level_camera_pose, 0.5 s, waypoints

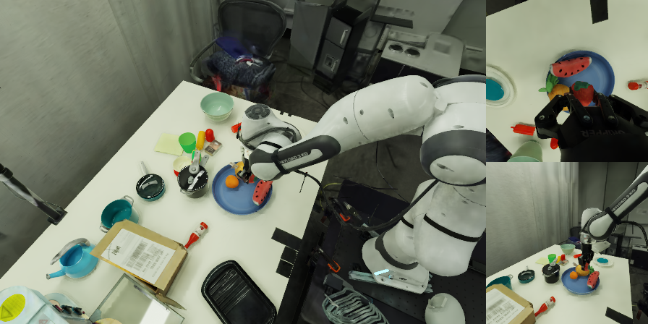R 30 834 498, -3 100 -2, -66 -3 -75, 44. Camera 955, 0 83 56, 100 0 0
R507709375497600498434497425044

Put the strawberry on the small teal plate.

R536703418500600500413500451003
